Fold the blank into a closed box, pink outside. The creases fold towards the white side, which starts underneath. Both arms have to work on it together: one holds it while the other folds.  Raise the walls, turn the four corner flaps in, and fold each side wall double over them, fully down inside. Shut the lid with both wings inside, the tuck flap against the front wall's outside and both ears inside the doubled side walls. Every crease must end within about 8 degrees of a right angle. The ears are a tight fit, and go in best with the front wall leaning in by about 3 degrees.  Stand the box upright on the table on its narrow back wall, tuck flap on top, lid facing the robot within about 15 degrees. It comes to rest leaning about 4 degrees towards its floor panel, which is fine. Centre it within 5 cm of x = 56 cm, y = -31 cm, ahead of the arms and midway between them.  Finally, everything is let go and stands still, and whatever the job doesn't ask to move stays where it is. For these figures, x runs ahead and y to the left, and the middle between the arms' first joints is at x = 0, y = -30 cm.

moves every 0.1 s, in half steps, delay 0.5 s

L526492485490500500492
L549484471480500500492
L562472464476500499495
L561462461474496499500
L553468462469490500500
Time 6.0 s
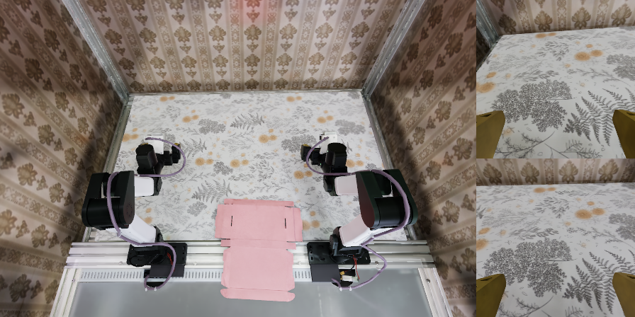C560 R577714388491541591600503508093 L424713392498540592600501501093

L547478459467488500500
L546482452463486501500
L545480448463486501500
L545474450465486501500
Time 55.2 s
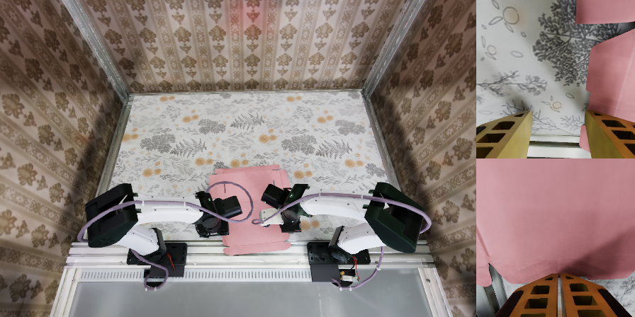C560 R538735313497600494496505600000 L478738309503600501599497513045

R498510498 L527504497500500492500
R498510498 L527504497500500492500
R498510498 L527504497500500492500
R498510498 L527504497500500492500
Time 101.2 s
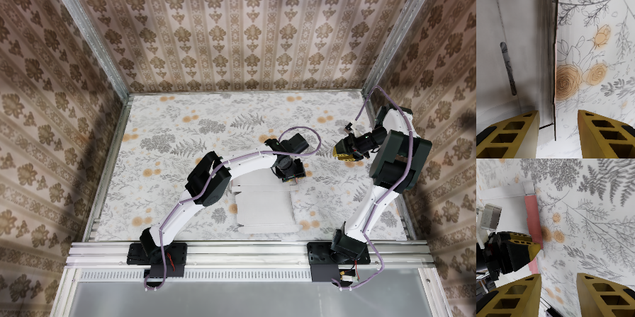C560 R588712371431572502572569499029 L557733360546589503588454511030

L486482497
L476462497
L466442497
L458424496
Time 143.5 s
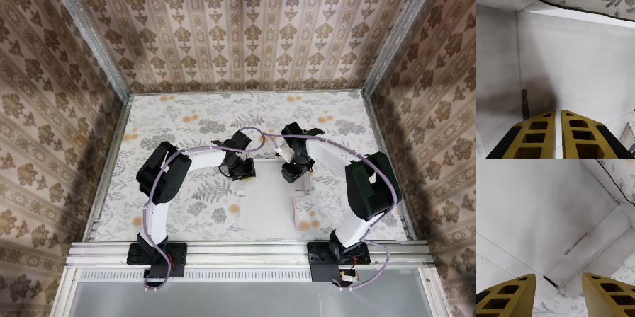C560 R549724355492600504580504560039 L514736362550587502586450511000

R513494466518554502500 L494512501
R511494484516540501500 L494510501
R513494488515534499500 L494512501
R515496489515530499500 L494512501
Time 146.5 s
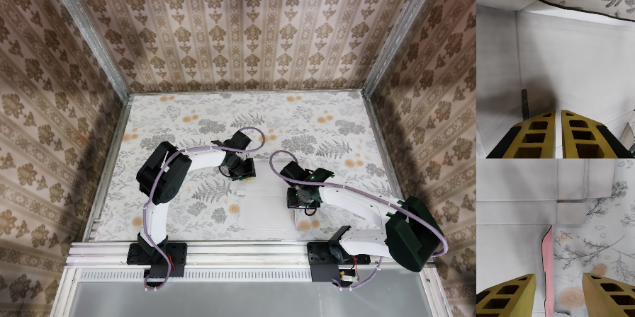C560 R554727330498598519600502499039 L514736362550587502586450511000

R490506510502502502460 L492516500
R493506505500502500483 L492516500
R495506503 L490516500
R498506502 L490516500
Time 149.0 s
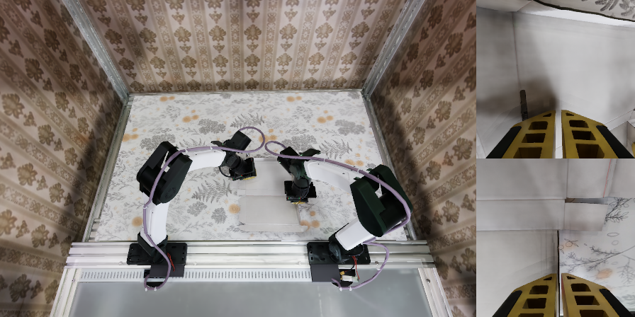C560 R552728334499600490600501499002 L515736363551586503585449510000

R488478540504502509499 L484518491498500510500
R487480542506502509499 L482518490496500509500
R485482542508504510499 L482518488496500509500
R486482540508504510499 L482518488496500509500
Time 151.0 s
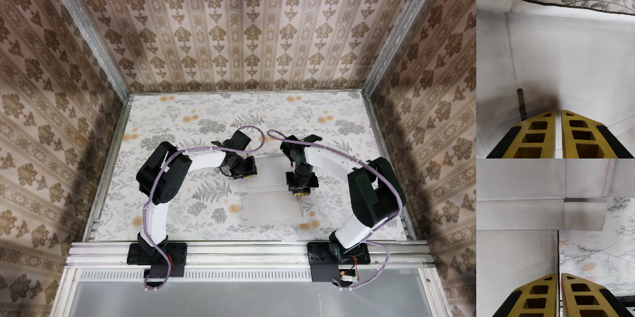C560 R554724338500599484600500500002 L515735365553585507584447509000

R488502520509502506499 L479522482494500511500
R488502518509502506499 L479522482494500511500
R488502518509502506499 L479522482492500511500
R488502518509502506499 L480522480492500511500
R489502516507502506499 L480522480492500511500
R489502514507502506499 L480522478492502511500
R489500512507502504499 L480522478492502511500
R489500512505500503499 L480522476492502511500
R490500510505500503499 L480522476492502511500
R492500511505500503499 L480522476490502510500
R492500509 L481522474490502510500
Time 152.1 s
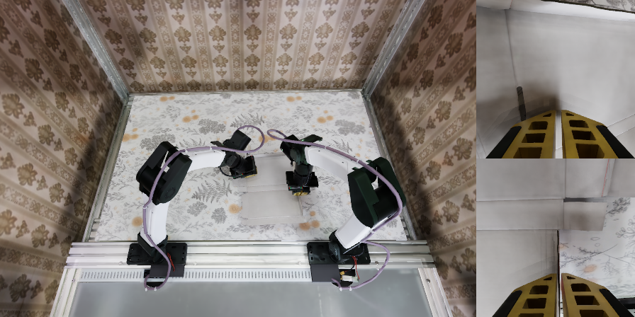C560 R554724339500599486600500500002 L515735366553585508584447509000

R492500509 L481522474490502510500
R492500509 L481522474490502510500
R493500507 L481522474490502510500
R493500507 L481522474490502510500
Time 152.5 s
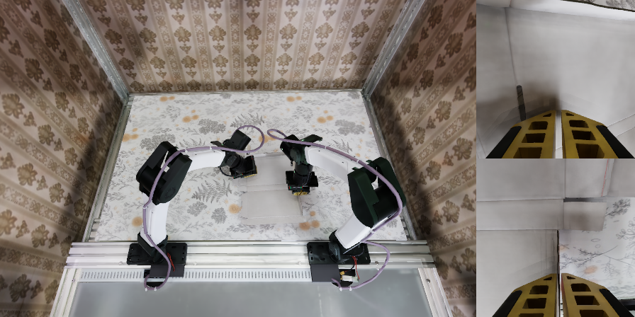C560 R553724339500599486600500499002 L515735366553585508584447509000

R493500507 L481522474490502510500
R493500507 L481522472490502510500
R493500507 L481522472490502510500
R493500507 L481522472490502510500
R493500507 L481522472490502510500
R493500507 L481522472490502510500
R493500507 L481522472490502510500
R494498509491500504499 L481522472490502510500
R496496511477500503499 L481522472490502510500
R496492511465500503499 L481522472490502510500
R500492502456498503499 L482522468488504510500
R504490480451496502499 L484522466486504509500
R506490473449496502499 L485520464486504509500
R507490467447496499499 L485520464486506509500
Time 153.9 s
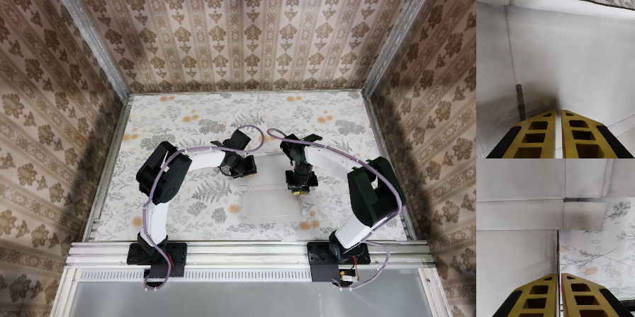C560 R553724342499599485600501498002 L515735367552585510584447509000

R508488463443496499499 L485520464486506509500
R509488455451498498499 L487518465486506509500
R511486445460500498499 L487518465486506507500
R510486439466500497499 L487516465486506507500
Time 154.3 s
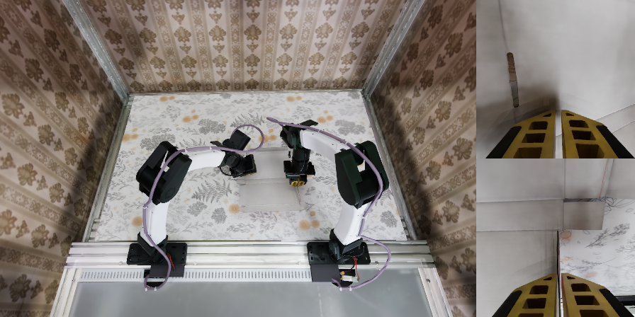C560 R552724348496596472600503498002 L515735368552585511585447509000

R510486439468500496499 L487516465486506507500
R510486439468500496499 L487516465486506507500
R510486439468500496499 L487516465486506507500
R510486441468500496499 L487516465486506507500
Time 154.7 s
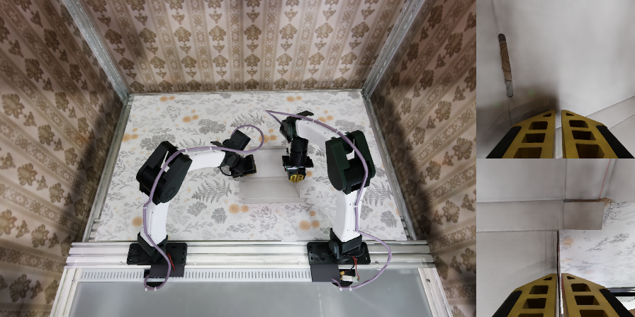C560 R551724351496592462600504499002 L514736368551585511585448509000

R510486443470500496499 L487516465486506507500
R509488445470500496499 L487516465486506507500
R511486447472500496499 L487516465486506507500
R510486449475498495499 L486516467486506507500
R512484453476498495499 L486516467486504507500
R515484456479498494499 L486516467486504507500
R516484460481496494499 L486516467488504508500
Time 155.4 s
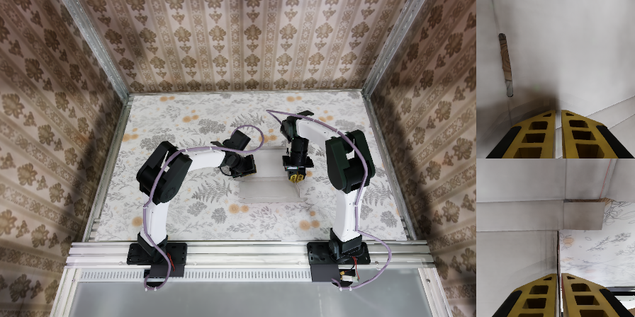C560 R551724351495592460600505498002 L514736368551585511585448509000

R516484462483496494499 L486516469488504508500
R516484462483496494499 L486516469488504508500
R515484464483496494499 L486516469488504508500
R515484466485496493499 L486516469488504508500
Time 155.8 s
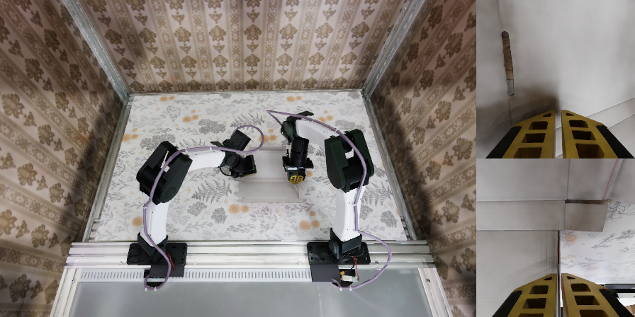C560 R551725349493590457600506496002 L515736368552585511585448509000

R517484469485496493499 L486516469488504510500
R516486473487494493499 L483516472488504510500
R512486480491494496499 L480516476490502510500
R510490490495494497499 L479516482490500510500
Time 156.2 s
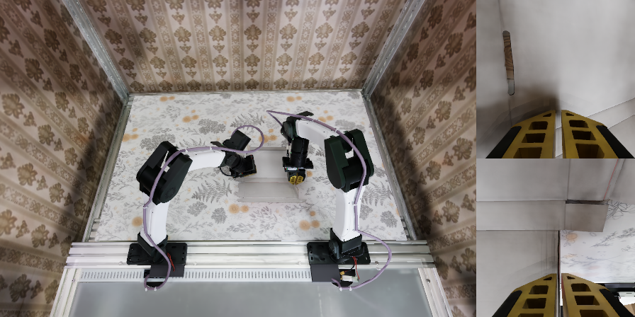C560 R551725349493590456600506495002 L515736367552585510585447509000

R507494495498494498499 L477516485492500511500
R507496497 L476514489494498511500
R506496499 L475514491494498511500
R506496501 L475514493494498511500
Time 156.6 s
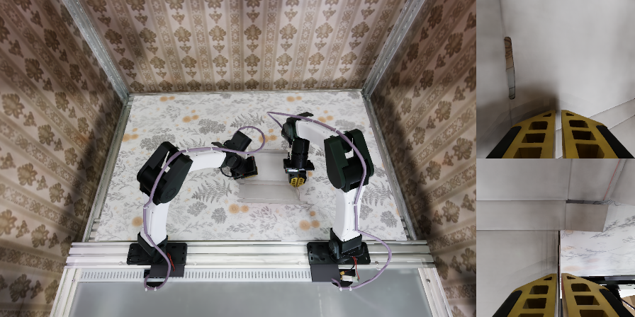C560 R552724345494587451600504495002 L516736365553585507584447508000

R506496501 L475514493496498511500
R504496501 L475514493496498511500
R504496501 L475514495496498511500
R504498501 L475514495496498511500
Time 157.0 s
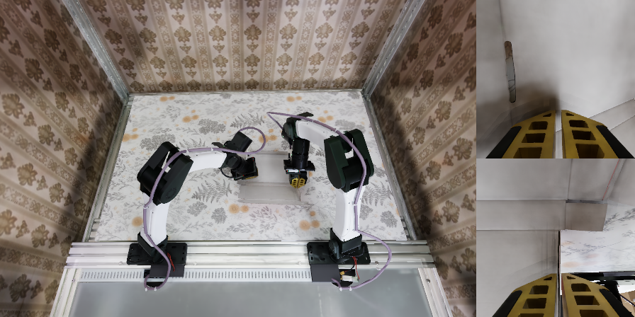C560 R552723345494587450600504495002 L516736364553584506584446508000

R504498501 L475514495496498511500
L475514495496498511500
L475514495496498511500
L475514495496498511500
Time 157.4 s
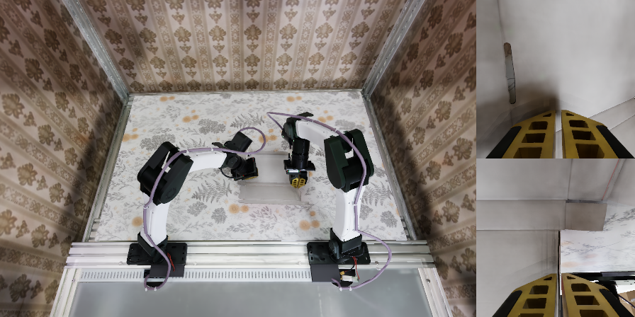C560 R552723345495587450600504496002 L516736364553584505584446509000

L475514495496498511500
L475514495496498511500
R501500496516500499499 L474514497496498511500
R499504494531502498499 L474514497496498511500
R500508492545502499499 L474514497498498512500
R496508497553504501499 L473514501500496512500
R490510510559508502499 L473514505502496513500
R487512514560508504499 L472514507502494513500
R486514518558508504499 L472514509502494513500
R485514522556508505499 L472514509502494513500
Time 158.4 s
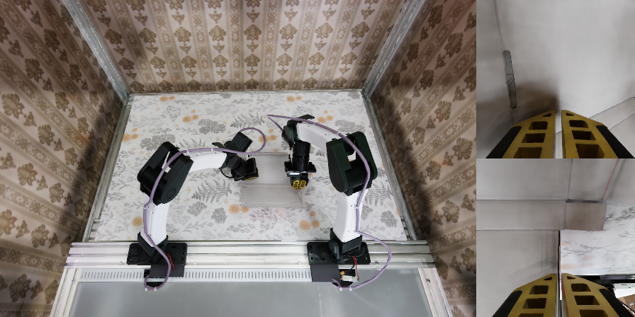C560 R554724342498590457600502500002 L517736362554584503584446508000

R485514523554510505499 L470514508502494513500
R485516525554510507499 L472514509502494513500
R485514525554510507499 L470514508502494513500
R484514527555510509499 L472514509502494513500
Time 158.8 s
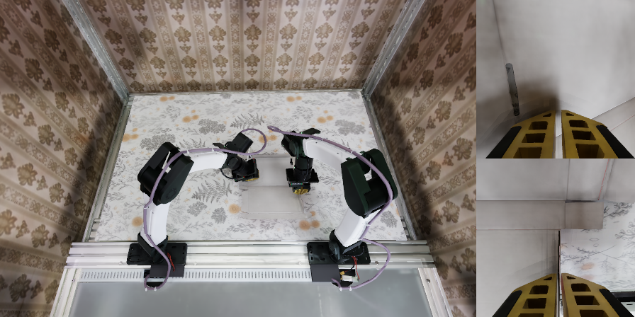C560 R554724339499598482600501502002 L517736361554584502584446508000

R481512531555510509499 L469514510502494513500
R481512531557510510499 L469514510502494513500
R481506535545510509499 L469514510502494513500
R480500537533510511499 L469514510502494513500
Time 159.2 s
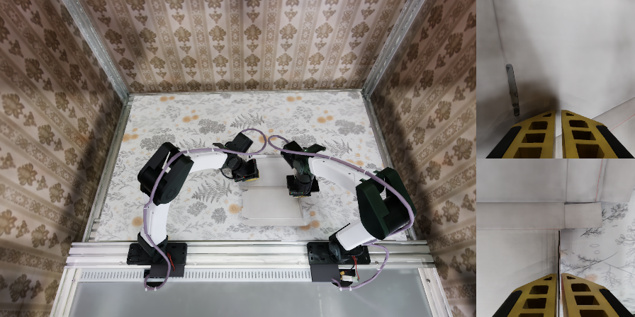C560 R554726338500600503600500503002 L517736361554584502584446508000

R481488543508510512499 L469514510502494513500
R480482549489510512499 L469514512502494513500
R479474553475510511499 L469514510502494513500
R479472555469510512499 L469514510502494513500
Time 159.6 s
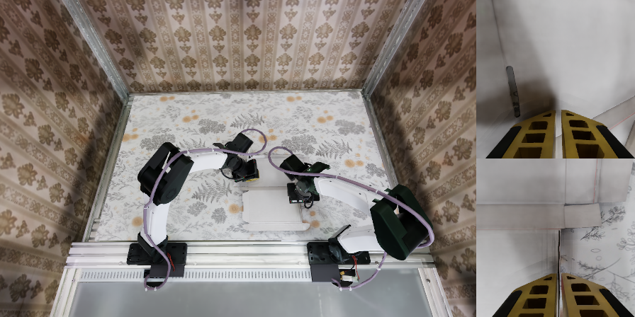C560 R555728337501597523600498504002 L518736361554584502584446508000

R479472555469510512499 L469514510502494513500
R478474557469510512499 L469514510502494513500
R477478561469512512499 L469514510502494513500
R479482563469512512499 L469514510502494513500
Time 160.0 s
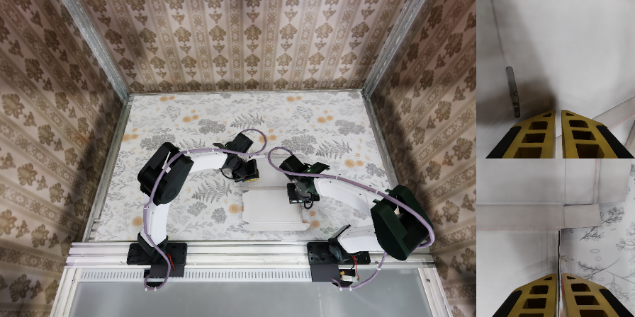C560 R555726338502599513600498504002 L518736361554584502584446508000

R479488563473512513499 L469514510502494513500
R479492561479512512499 L469514510502494513500
R480496559485512511499 L469516510502494513500
R480498559488512510499 L469516510502494513500
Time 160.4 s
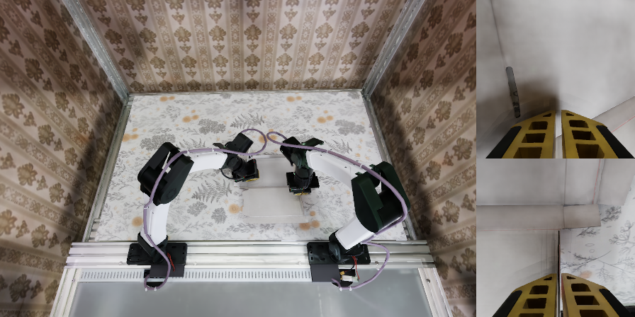C560 R555723341503599486600498504002 L518736361554584502584446508000

R480502557488514510499 L469516510502494513500
R481504555488514510499 L469516510501494515500
R481508551492514511499 L469516510501494515500
R481510545502514509499 L469516510501494515500
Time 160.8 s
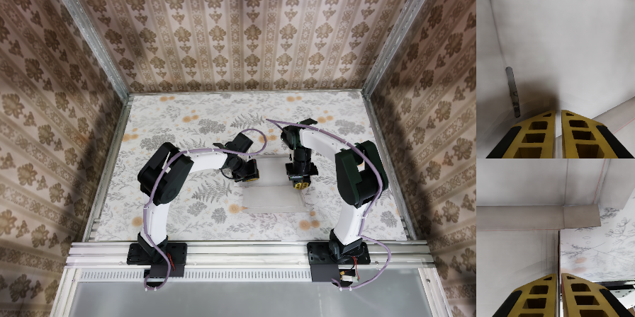C560 R555720344503593464600499504002 L518736361554584502584446508000

R480510537507516507499 L470516508502494513500
R479510532509518508499 L472516509502494513500
R479510532509518508499 L472516509502494513500
R479510532509518508499 L472516509502494513500
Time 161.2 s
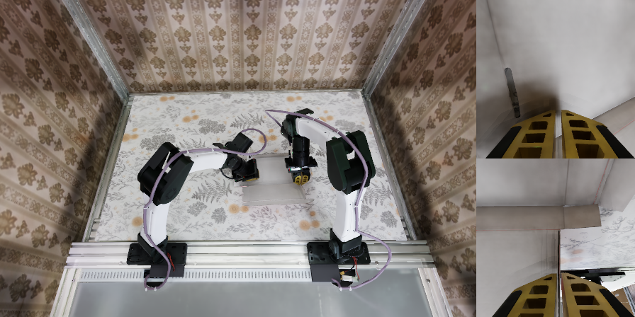C560 R555719347503587451600499505002 L517736361554584502584446508000

R479512532509518508499 L472516509502494513500
R480512531511516506499 L472516509502494513500
R480514529511514506499 L472516509502494513500
R482516527513512505499 L472516509502494513500
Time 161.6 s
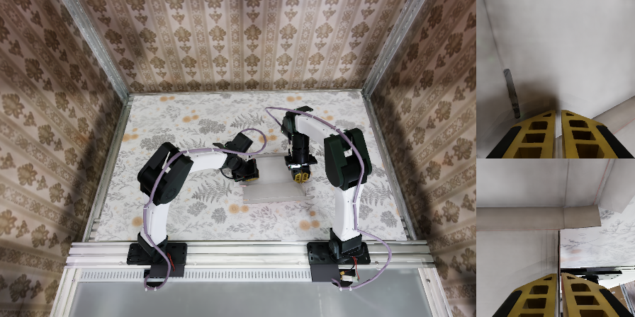C560 R555719348503587450600500505002 L517736361554584502584446508000

R482518527513510505499 L472516509502494513500
R483518525513510505499 L472516509502494513500
R483518525513508505499 L472516509502494513500
R483518525513508505499 L472516509502494513500
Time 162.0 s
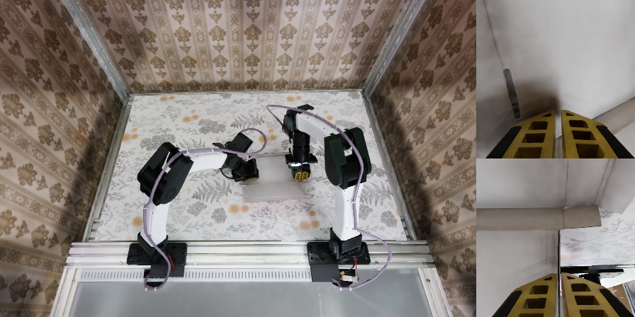C560 R555718348501586449600501502002 L517735361554584502584446508000

R483518525511508504499 L472516509502494513500
R485516523511508504499 L472516509502494513500
R485514522511506504499 L472516509502494513500
R488514518509502504499 L472516507502494513500
R491510514507500504499 L474516507502494513500
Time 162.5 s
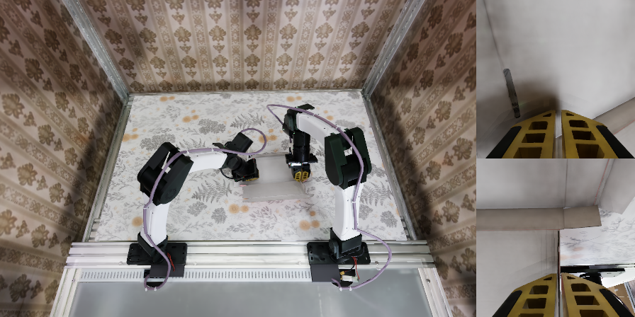C560 R555718348500586449600501502002 L517735361554584502584446508000

R494508511 L474516507502496513500
R496508509 L474516507502494513500
R496508509 L474516509502494513500
R496508509 L474516507502494513500
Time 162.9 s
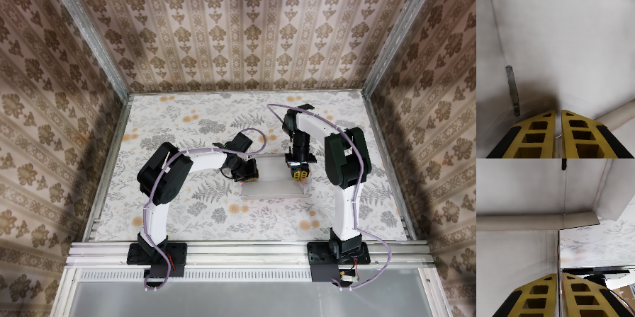C560 R554719350498587451600501498002 L517736362554584502584446508000

R496508509 L474516509502494513500
R494508509 L474516509502494513500
R494508509 L474516509502494513500
R494508509 L474516509502494513500
R496508509 L474516507502494513500
R496508509 L474516509502494513500
R495510503512498502499 L474516509502494513500
R496512497520498502499 L474516509502494513500
R497516493526500503499 L474516507502494513500
R497510493535498501499 L476514507500496510500
R500506492535496499499 L476514507500496510500
R500508490533496497499 L476514505500496510500
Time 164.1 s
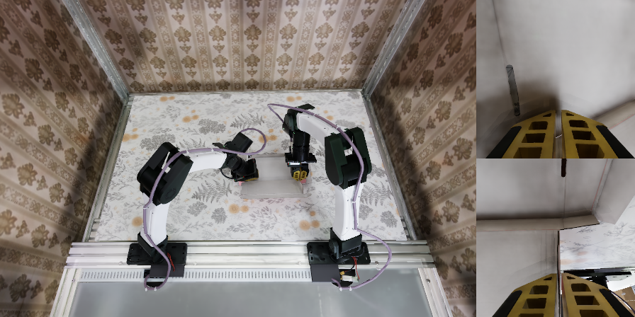C560 R554720350498587451600501497002 L517736362554584503584446508000

R500506492527496497499 L477514503500496510500
R500506490525496497499 L479514504500496510500
R500508488525494497499 L476514505500496510500
R502506488523494497499 L476514505500496510500
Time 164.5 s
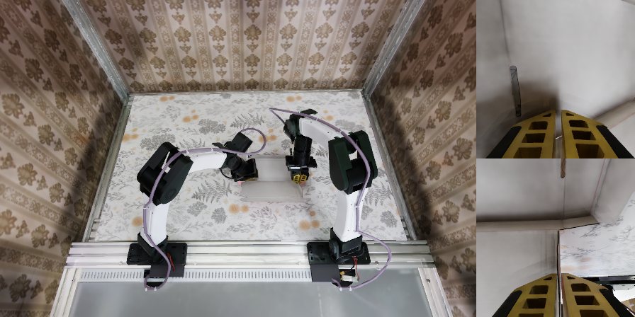C560 R553721348495592461600503495002 L516736362553585503584447509000

R502504490515494497499 L476514505500496510500
R502504492509494498499 L479514504500496510500
R504502493507494497499 L479514504500496510500
R504502493507494497499 L476514505500496510500
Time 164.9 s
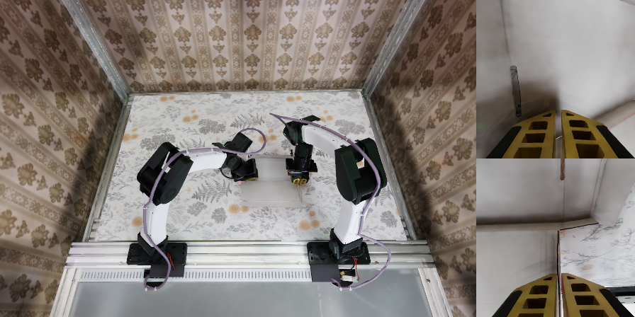C560 R553722347496596472600503496002 L516736362553585503584447508000

R504502493505494497499 L476514505500496510500
R504502493505494497499 L476514505500496510500
R502502492505494497499 L477514503500496510500
R504502493505494497499 L476514505500496510500
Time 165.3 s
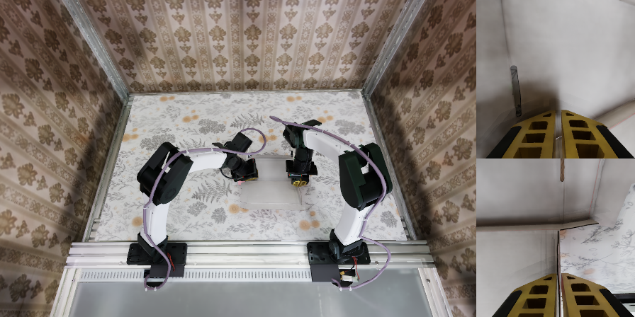C560 R553722347496597476600503496002 L516736362553585503584447508000

R504502493505494497499 L476514505500496510500
R504502493505494497499 L476514505500496510500
R504502493505494497499 L479514504500496510500
R504502493505494497499 L479514504500496510500
R504502493505494497499 L477514503500496510500
R503502495505494497499 L476514505500496510500
R503502495504494499499 L476514505500496510500
R503502495504494499499 L476514505500496510500
R502504488511494498499 L476514505500496510500
R503506484517494497499 L478514506500496510500
R504508482523494497499 L479514504500496510500
R502508480523496497499 L479514504500496510500
R503508476521496498499 L476514505500496510500
R503508476521494498499 L476514505500494510500
